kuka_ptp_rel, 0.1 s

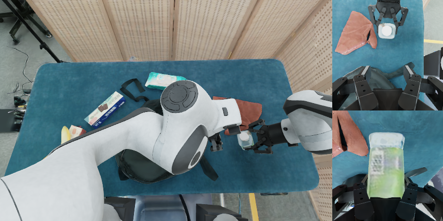R joints -28 6 1 -146 37 122 -17, 360 -320 114, -6 61 -79, -99 -11 -1, 53. L joints -57 -12 10 -144 -26 151 8, 335 -155 279, 6 -43 -90, -99 -17 2, 60. Camera 172 -3 856, 38 3 -93, 7 -100 -1

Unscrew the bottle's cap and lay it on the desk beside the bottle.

R: GRIP(13.1)
L: PTP_REL {A1 -0.52, A2 1.54, A3 -0.10, A4 1.07, A5 -0.99, A6 0.56, A7 0.73}
